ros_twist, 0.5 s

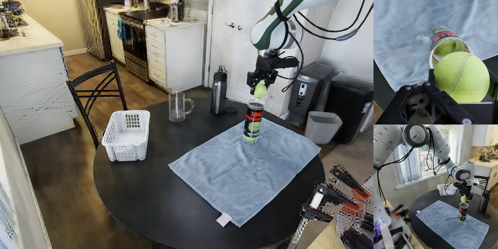R 653 -217 275, 4 3 -100, 27 96 3, 65. Camera 63 635 744, 67 -51 -55, -60 -80 1

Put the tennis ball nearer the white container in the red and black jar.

twist: {linear: {x: 0.001, y: 0.000, z: -0.001}, angular: {x: 0.00, y: -0.01, z: 0.00}}
gripper: {position: 0.024}
